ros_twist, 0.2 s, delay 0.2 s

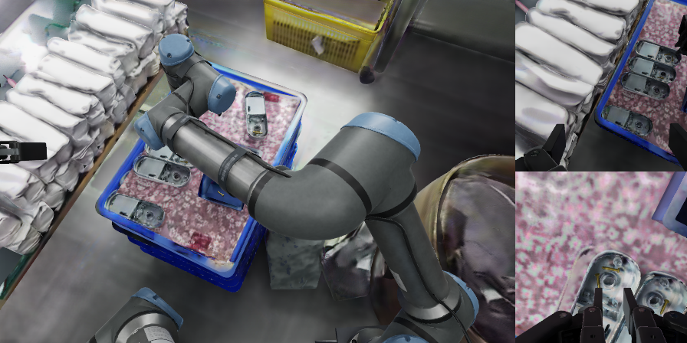R 642 124 84, 0 0 -100, -100 -3 0, 20. L 374 367 438, 48 1 -87, 0 -100 -1, 88. Camera 66 -24 979, 42 -3 -91, -5 -100 1

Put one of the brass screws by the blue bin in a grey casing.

right_twist: {linear: {x: -0.233, y: -0.121, z: 0.003}, angular: {x: 0.00, y: 0.00, z: -1.15}}
right_gripper: {position: 0.020}
left_twist: {linear: {x: 0.000, y: 0.000, z: 0.000}, angular: {x: 0.00, y: 0.00, z: 0.00}}
left_gripper: {position: 0.088}
